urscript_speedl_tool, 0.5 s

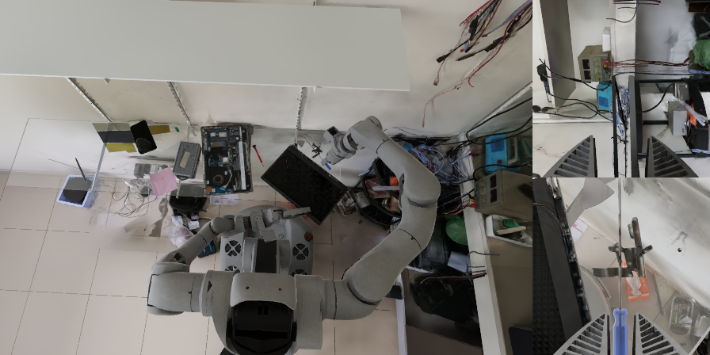R 267 1251 503, -17 98 10, 82 9 56, 23. L 168 1254 276, 98 0 20, 0 100 0, 49. Camera 1269, 0 95 32, 100 0 0

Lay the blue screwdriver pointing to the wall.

speedl(in_tool([0.001, 0.000, -0.016, -0.01, 0.01, 0.00]), a=5) # right
rq_move(207) # right
speedl(in_tool([0.000, 0.000, 0.000, 0.00, 0.00, 0.00]), a=5) # left
rq_move(149) # left
